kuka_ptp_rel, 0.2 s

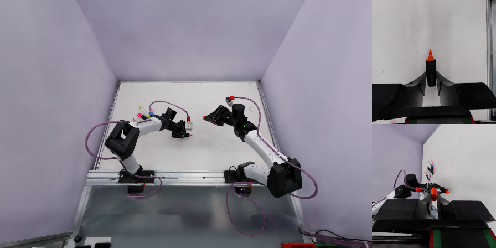R joints 18 64 41 -3 -28 51, 284 -101 214, 60 69 -40, 9 -56 -83, 15. L joints -34 98 54 -17 37 47, 253 37 54, -3 -71 -71, -100 1 2, 26. Camera -170 9 975, 48 1 -88, 0 -100 -1

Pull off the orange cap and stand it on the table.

R: PTP_REL {A1 0.01, A2 -0.42, A3 -0.07, A4 -0.04, A5 -0.11, A6 -0.06}
R: GRIP(0.0)
L: PTP_REL {A1 -3.03, A2 4.22, A3 3.43, A4 -2.48, A5 -5.39, A6 -0.93}
L: GRIP(15.0)
